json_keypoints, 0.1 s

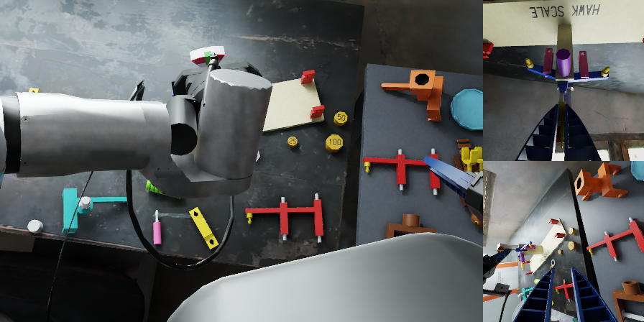R 254 -312 168, 75 35 -57, -34 -53 -78, 24. L 478 -31 170, 65 -3 -76, 4 100 0, 9. Camera 126 7 869, 28 -7 -96, -23 -97 0
{"right": {"points": [164.5, -354.3, 236.0, 261.6, -300.9, 185.0, 246.5, -323.9, 151.0]}, "left": {"points": [400.2, -27.3, 262.0, 478.2, -16.2, 170.3, 477.1, -45.3, 170.5]}}

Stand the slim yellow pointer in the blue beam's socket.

{"right": {"points": [164.4, -354.3, 235.8, 261.6, -300.8, 185.1, 246.5, -323.8, 150.9]}, "left": {"points": [400.1, -25.4, 263.6, 477.8, -18.5, 171.9, 477.1, -38.5, 171.9]}}
